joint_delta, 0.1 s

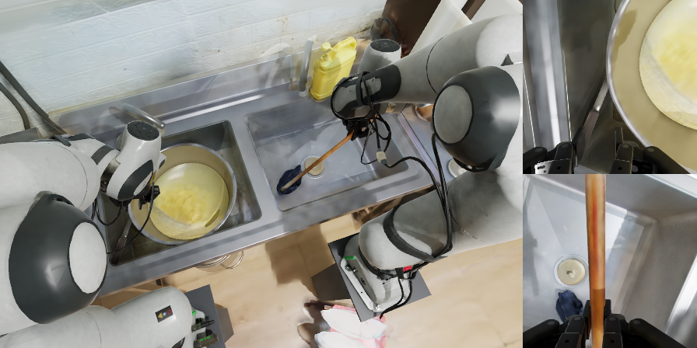R joints -2 -2 -12 -152 -2 144 58, 375 -407 317, -12 0 -99, -94 -32 11, 15. L joints 7 -1 -14 -155 38 138 -40, 361 335 308, -9 43 -90, 0 -90 -43, 36. Camera -31 50 1196, 38 -13 -92, -32 -95 0

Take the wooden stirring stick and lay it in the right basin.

R491676503534507638471485 L488532475470684464437501
